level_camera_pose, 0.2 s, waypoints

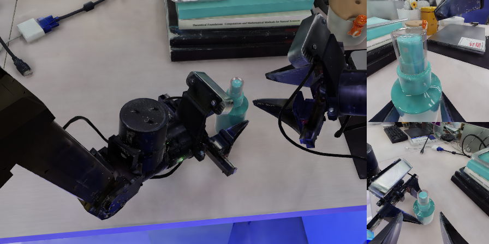R 120 467 360, -82 44 37, 42 2 91, 49. L 76 550 379, 77 22 59, 61 0 -79, 45. Camera 617, 0 83 55, 100 0 0
R530617340418544537542502591049 L519637345577522559561500421045

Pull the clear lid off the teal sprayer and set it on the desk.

R530617340418543537542502591048 L519634345578520560561499421000
